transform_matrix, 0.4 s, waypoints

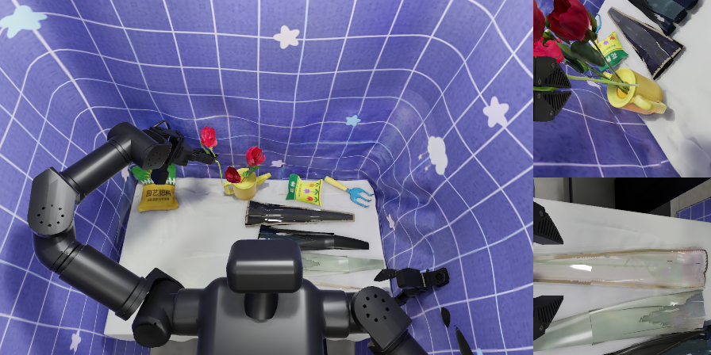R 112 -393 101, 1 48 -88, 100 -2 0, 62. L 516 168 292, 31 -62 -72, 77 61 -19, 3. Camera -101 -5 1235, 50 -1 -87, 0 -100 1
right matrix: 0.021 1.000 0.008 0.112 0.879 -0.023 0.476 -0.393 0.476 -0.003 -0.879 0.101; gripper: 0.062
left matrix: -0.556 0.770 0.314 0.516 0.499 0.611 -0.615 0.168 -0.665 -0.186 -0.723 0.292; gripper: 0.003

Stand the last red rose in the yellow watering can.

right matrix: 0.020 1.000 0.007 0.112 0.879 -0.021 0.476 -0.393 0.476 -0.004 -0.879 0.101
left matrix: -0.183 0.956 0.230 0.521 0.677 0.292 -0.675 0.112 -0.712 0.032 -0.701 0.294; gripper: 0.000
